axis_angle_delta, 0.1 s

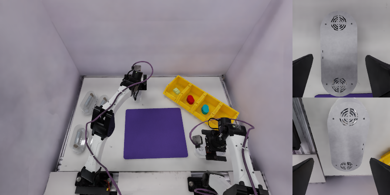R 162 -334 134, -1 17 -98, 100 1 -1, 94. L 578 112 119, 75 2 -66, 3 -100 -1, 90. Camera -83 6 989, 55 3 -84, 4 -100 -1

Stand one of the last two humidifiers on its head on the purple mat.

right gripper: 9.5
left position: 0.0 0.2 0.1; rotation: -0.31 0.09 0.95 0.3; gripper: 9.1
